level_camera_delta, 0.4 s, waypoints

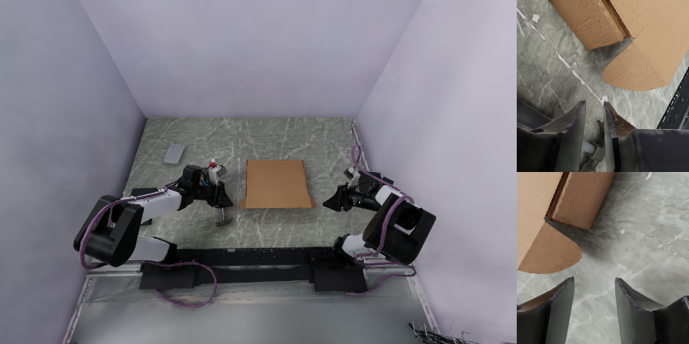R 303 792 339, -68 56 47, 73 51 45, 40. L -99 799 338, 80 55 23, 57 -59 -57, 19. Camera 855, 2 86 52, 100 -2 0

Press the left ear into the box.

R494500499499500500460 L504500499499499500481
